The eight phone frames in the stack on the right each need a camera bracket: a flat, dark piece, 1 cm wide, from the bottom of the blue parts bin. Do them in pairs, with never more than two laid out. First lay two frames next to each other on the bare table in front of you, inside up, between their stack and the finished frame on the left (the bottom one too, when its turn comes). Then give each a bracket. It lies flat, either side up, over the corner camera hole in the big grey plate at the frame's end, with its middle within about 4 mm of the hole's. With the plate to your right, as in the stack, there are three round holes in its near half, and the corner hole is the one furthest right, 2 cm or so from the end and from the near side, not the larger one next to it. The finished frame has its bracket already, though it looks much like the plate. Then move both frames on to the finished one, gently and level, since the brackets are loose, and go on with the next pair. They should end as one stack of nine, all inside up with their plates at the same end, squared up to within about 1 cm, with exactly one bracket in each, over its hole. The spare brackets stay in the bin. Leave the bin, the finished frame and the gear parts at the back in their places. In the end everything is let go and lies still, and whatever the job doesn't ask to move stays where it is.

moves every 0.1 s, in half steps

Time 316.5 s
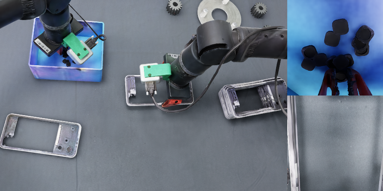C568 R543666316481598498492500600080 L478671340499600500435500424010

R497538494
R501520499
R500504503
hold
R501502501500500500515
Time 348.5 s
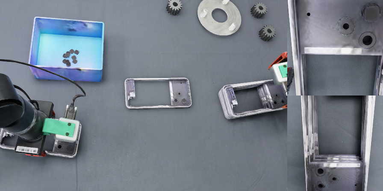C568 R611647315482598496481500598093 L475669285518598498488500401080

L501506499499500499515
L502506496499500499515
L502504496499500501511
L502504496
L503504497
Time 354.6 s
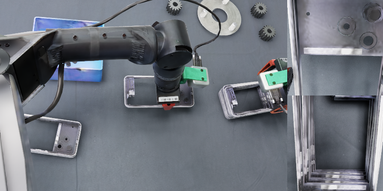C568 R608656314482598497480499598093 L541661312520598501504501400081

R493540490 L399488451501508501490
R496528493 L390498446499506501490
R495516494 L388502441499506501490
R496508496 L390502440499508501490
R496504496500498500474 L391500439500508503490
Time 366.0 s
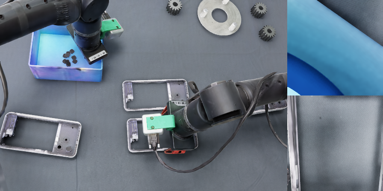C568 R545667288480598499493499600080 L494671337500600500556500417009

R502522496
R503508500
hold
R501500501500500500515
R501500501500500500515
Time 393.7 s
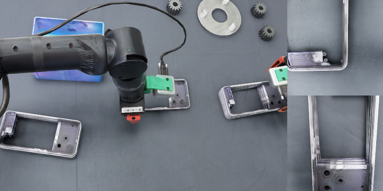C568 R611651314481598496485501599093 L526660307519598500507499400094

L627502552503496500500
L612508544503496500500
L571516525
L540520512
L517516501
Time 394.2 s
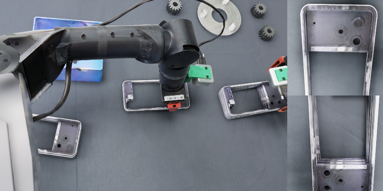C568 R611651314481598496485501599093 L545662314518598502509500400094

L501508501
hold
hold
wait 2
L494512503
L490524501
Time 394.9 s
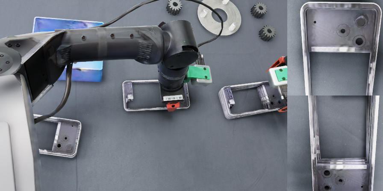C568 R611651314481598496485501599093 L545664314518598502509501400094

L490536498
L490542495
L492534497
L495524497
L497512500
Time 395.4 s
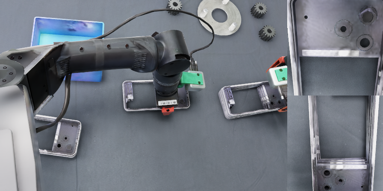C568 R611651314481598496485501599093 L544671314518598502509500400094

L499504501
L500502500499500499474
L500502500500500497474
L499500501501498499485
L499500499500498500489
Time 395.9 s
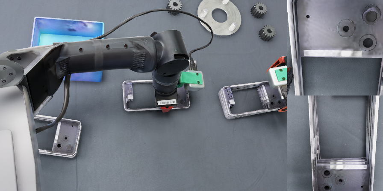C568 R611651314481598496485501599093 L543671314519598502509500400080

L499502499500500500489
L499502499500500500489
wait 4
R494512500 L497488500
R489522499500498500500 L497476500
R480546496 L497448500
R472564493499496501500 L497422500
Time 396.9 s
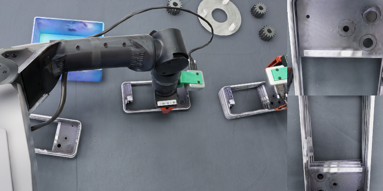C568 R610654316481598498485499599093 L543667313519598501510499401080

R475564487 L471422491503506500490
R484556488 L446436476503508500490
R492538491 L416466460501508501490
R496528493 L401484452501510501490
R495514494 L394494447501510501490
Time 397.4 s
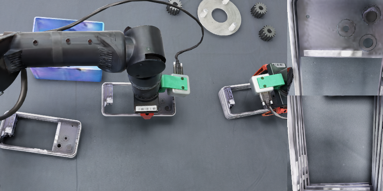C568 R608663315481598497484500599093 L527657304519598501503500400080

R496508496 L393498443500510500490
R496504496500498500474 L396500440500510500490
R497504497500498500474 L396500440500510500490
R497504497500498500485 L400498442500510500490
R496504496500498500489 L402498445499508501490
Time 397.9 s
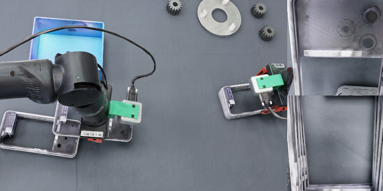C568 R608664315481598497484500599080 L503658290518598499492500400080

R496504496500498500489 L416498454500506500490
R497504497499498499489 L433498461500504500490
R499504499 L456498472
R497504497 L474498483
R499502496 L492496494
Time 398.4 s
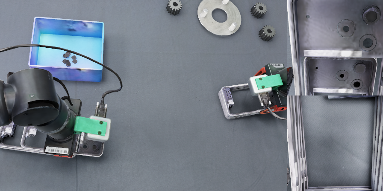C568 R608664315481598497483500599080 L490658283517598498490500400080

L501496499
L506496500
L507496502
L507496502
L507496502
L506496500
L504498502
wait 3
R499486499 L490500501
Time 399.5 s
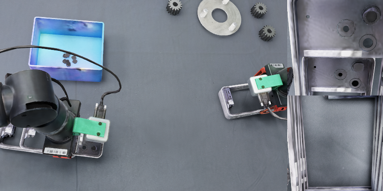C568 R607664315481598497483500598080 L490658283518598498489500401080

R497472497 L481502503500502500490
R474464501500502500490 L460504506
R448456511 L437506508
R406464517505502503490 L429510510
R376474520507502502490 L433514509
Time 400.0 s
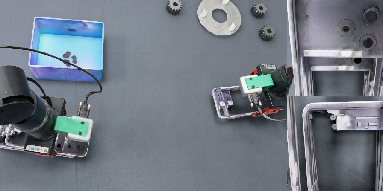C568 R597661311482598494487504599080 L481659284519598498486501401080

R356482519505502503490 L457522506
R350482519505500503490 L474528501
R350482519505500503490 L492526497
R350482519507500502490 L497518497
R352482517507502502490 L499510499
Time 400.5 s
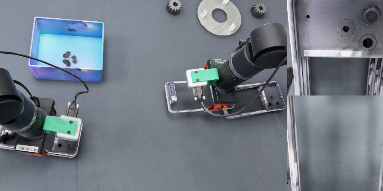C568 R566661313482598495492503600080 L476663284518598498488500401080

R350482516505502503490 L497506500
R376506514 L497504500500500500515
R404528513 L496504498500500500515
R446538508 L496504498499500501511
R476544503 L499504499
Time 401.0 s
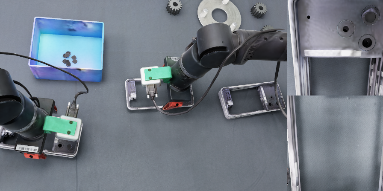C568 R544667314482598497491501600080 L476663285519598498488500401094

R491528505
R497514511
R499502514
R502502514
R504502513503504500515
